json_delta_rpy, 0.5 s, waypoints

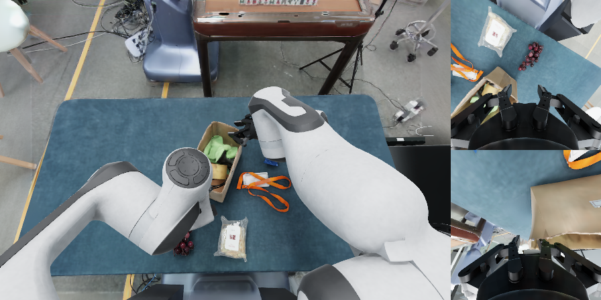R 638 -45 151, 32 64 -70, -89 45 0, 40. L 371 97 216, 2 17 -98, -42 90 15, 60. Camera 250 -20 880, 39 1 -92, 3 -100 0

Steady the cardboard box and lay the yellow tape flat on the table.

{"right": {"position": {"x": -0.5, "y": -0.7, "z": 1.3}, "rotation": {"roll": 0.1, "pitch": 0.0, "yaw": 0.0}, "grip": 0.00}, "left": {"position": {"x": 49.9, "y": -15.9, "z": -1.9}, "rotation": {"roll": -4.5, "pitch": 0.7, "yaw": 19.7}}}
